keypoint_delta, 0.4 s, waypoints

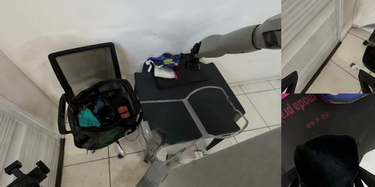R 385 743 733, 13 94 31, 31 -34 89, 70. L -493 726 42, -63 64 45, 67 14 73, 89. Base. Head -49 57. Camera 838, 1 84 54, 100 -1 0

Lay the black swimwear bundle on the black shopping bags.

R497501506509487537484515464 B500500500
